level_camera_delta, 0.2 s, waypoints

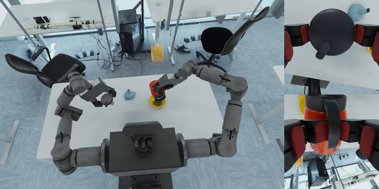R 117 1144 723, -37 91 19, -91 -31 -28, 1. L -303 1136 629, 19 96 21, 84 -27 47, 85. Camera 1395, -2 86 51, 100 2 0

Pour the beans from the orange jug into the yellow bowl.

R489498487484523491499 L500500500500500500481
